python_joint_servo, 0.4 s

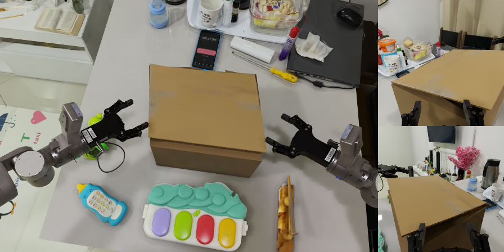R joints 96 75 -122 -94 82 -23 39, 484 -199 225, 47 87 -12, 88 -47 0, 70. L joints -97 78 126 -115 -76 -19 -8, 476 157 219, 66 -74 -13, -74 -67 -1, 69. Camera 161 -24 927, 39 6 -92, 14 -99 0
right.servo_j([1.667, 1.313, -2.122, -1.637, 1.435, -0.402, 0.686])
right.gripper.move(0.070)
left.servo_j([-1.693, 1.364, 2.192, -2.007, -1.321, -0.333, -0.132])
left.gripper.move(0.069)

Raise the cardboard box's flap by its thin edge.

right.servo_j([1.619, 1.275, -2.135, -1.572, 1.451, -0.471, 0.725])
left.servo_j([-1.789, 1.530, 2.160, -1.972, -1.150, -0.133, -0.482])
left.gripper.move(0.070)
